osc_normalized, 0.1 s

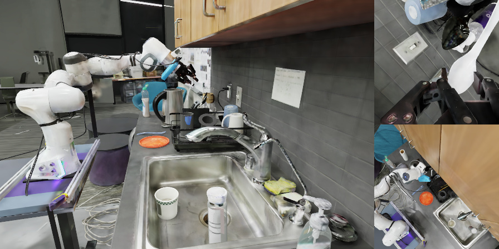R 687 209 420, 75 -9 -65, -46 64 -62, 39. Camera 374 -1026 556, 20 93 -30, 98 -21 -1

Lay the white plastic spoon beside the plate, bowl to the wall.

[-0.009, -0.002, -0.001, 0.005, 0.011, -0.003, 1.00]
